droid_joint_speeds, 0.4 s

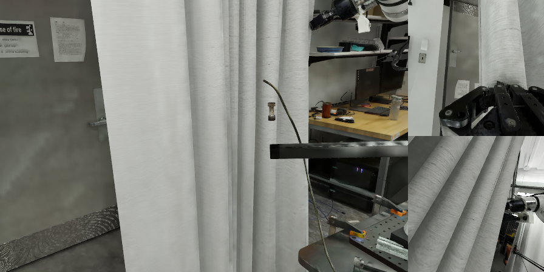R joints 31 -53 -29 -149 7 156 -36, 486 23 579, 75 42 -51, -50 87 -2, 6. Camera -302 865 548, 83 -47 -30, -50 -87 0

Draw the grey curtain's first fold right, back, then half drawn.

[0.05, 0.00, 0.03, -0.01, 0.02, 0.00, 0.01, 1.00]
